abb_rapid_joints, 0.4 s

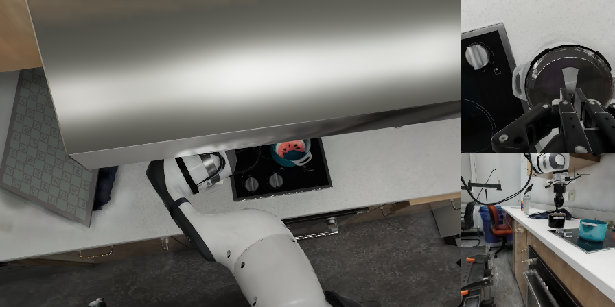R joints 7 24 10 -96 -5 121 31, 644 173 105, 1 0 -100, 22 98 0, 12. Camera 333 131 1084, 31 -4 -95, -15 -99 -1
MoveAbsJ [6.6,24.4,9.8,-96.4,-5.2,120.9,31.2], vmax, fine, tool0;
g_MoveTo 12.1;

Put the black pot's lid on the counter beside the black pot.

MoveAbsJ [6.7,22.6,9.9,-94.4,-4.7,116.8,30.9], vmax, fine, tool0;
g_MoveTo 0.2;
